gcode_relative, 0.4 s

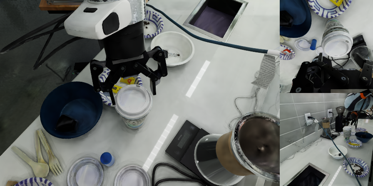R 785 229 177, 41 11 -91, -25 97 0, 88. Camera 959 240 540, -46 1 -89, 1 100 0

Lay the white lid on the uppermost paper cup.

G91 G1 X-30.8 Y-8.0 Z42.6 A-0.2 B0.1 C0.2 S88.0
